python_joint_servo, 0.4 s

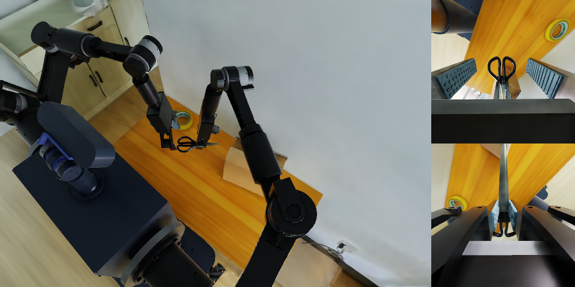R joints 12 101 -48 110 93 110, 358 36 328, -11 13 -98, -77 -64 0, 18. L joints -27 59 -103 69 -88 -22, 302 103 359, 11 -14 -98, 77 63 0, 82. Camera 33 -323 1171, 38 32 -87, 67 -74 1
right.servo_j([0.207, 1.754, -0.829, 1.916, 1.623, 1.916])
right.gripper.move(0.018)
left.servo_j([-0.464, 1.034, -1.791, 1.196, -1.541, -0.392])
left.gripper.move(0.082)

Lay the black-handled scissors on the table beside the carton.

right.servo_j([0.202, 1.664, -0.838, 1.898, 1.643, 1.826])
right.gripper.move(0.002)
left.gripper.move(0.084)
